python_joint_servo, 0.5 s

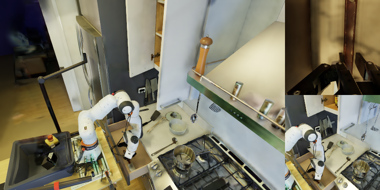R joints -7 50 0 -137 83 170 -1, 281 -79 -166, -14 18 -97, 99 0 -14, 26. Camera -19 -980 1290, 36 72 -59, 89 -45 0
arm.servo_j([-0.124, 0.880, 0.007, -2.390, 1.454, 2.962, -0.009])
arm.gripper.move(0.026)

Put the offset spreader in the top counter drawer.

arm.servo_j([-0.151, 0.878, 0.018, -2.395, 1.481, 2.978, -0.064])
arm.gripper.move(0.032)
